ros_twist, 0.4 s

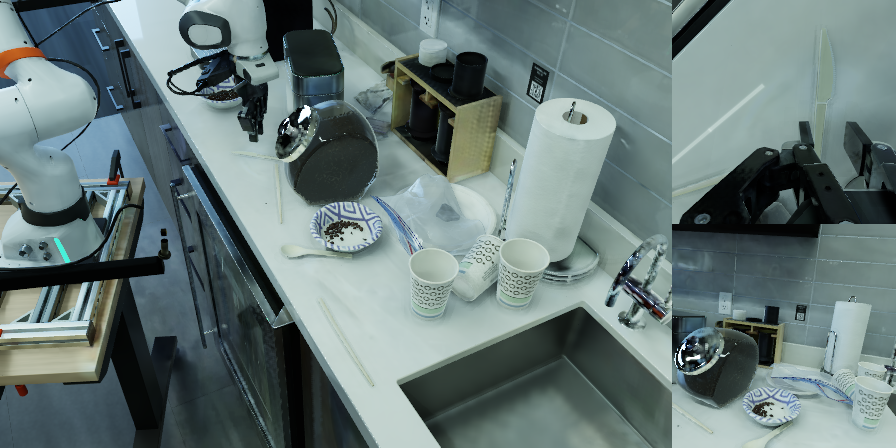R 403 235 70, 1 -1 -100, 31 95 -1, 31. Camera 506 -1091 921, 5 76 -65, 100 -6 0

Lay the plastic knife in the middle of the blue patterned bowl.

twist: {linear: {x: 0.006, y: -0.001, z: -0.060}, angular: {x: 0.01, y: 0.00, z: 0.00}}
gripper: {position: 0.030}
